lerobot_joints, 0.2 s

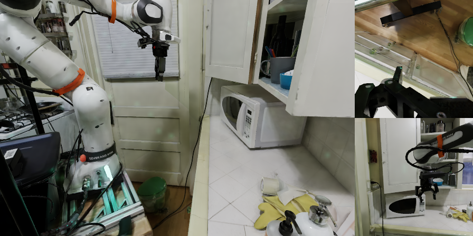R joints 2 -38 11 -139 5 94 23, 308 88 368, -14 -4 -99, 24 97 -8, 88. Camera -9 -688 500, 44 82 -36, 88 -48 -3
{"j1.pos": 2.1, "j2.pos": -37.5, "j3.pos": 11.1, "j4.pos": -138.9, "j5.pos": 5.5, "j6.pos": 94.1, "j7.pos": 23.3, "grip.pos": 100}

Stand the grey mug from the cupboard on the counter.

{"j1.pos": -2.0, "j2.pos": -35.5, "j3.pos": 8.2, "j4.pos": -135.1, "j5.pos": -0.5, "j6.pos": 101.2, "j7.pos": 20.9, "grip.pos": 92}
